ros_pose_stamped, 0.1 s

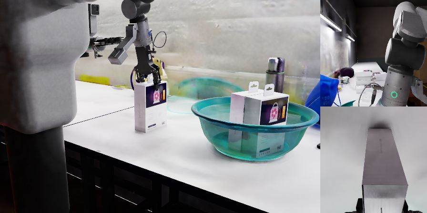R 405 -19 157, 26 -1 -97, 2 100 0, 50. L 414 96 305, -3 -99 12, -100 2 0, 69. Camera -368 -654 333, 77 59 -25, 61 -80 0
right_pose: {position: {x: 0.4051, y: -0.0194, z: 0.1571}, orientation: {x: 0.012, y: 0.991, z: -0.001, w: 0.132}}
right_gripper: {position: 0.0497}
left_pose: {position: {x: 0.4139, y: 0.0955, z: 0.3047}, orientation: {x: 0.461, y: -0.475, z: 0.525, w: 0.535}}
left_gripper: {position: 0.0689}

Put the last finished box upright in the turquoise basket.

right_pose: {position: {x: 0.4080, y: -0.0301, z: 0.1908}, orientation: {x: 0.022, y: 0.991, z: -0.003, w: 0.131}}
right_gripper: {position: 0.0086}
left_pose: {position: {x: 0.4140, y: 0.0956, z: 0.3048}, orientation: {x: 0.461, y: -0.475, z: 0.524, w: 0.535}}
left_gripper: {position: 0.0697}
